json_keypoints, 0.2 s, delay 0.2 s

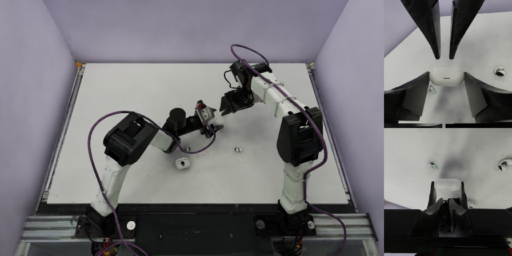R 397 -116 129, 17 16 -97, -91 -36 -21, 12. L 397 -94 81, 39 -92 -4, -91 -38 -19, 68. Camera -169 6 949, 52 0 -86, -1 -100 -1
{"right": {"points": [377.5, -134.7, 245.7, 412.1, -109.9, 132.3, 382.6, -121.7, 125.4]}, "left": {"points": [350.0, 16.8, 85.1, 356.7, -110.2, 72.2, 436.5, -77.2, 89.0]}}

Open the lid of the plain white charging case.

{"right": {"points": [374.8, -135.0, 236.2, 406.1, -112.4, 121.5, 377.2, -123.5, 115.7]}, "left": {"points": [349.7, 15.2, 86.6, 374.8, -104.2, 78.1, 417.4, -86.6, 87.1]}}
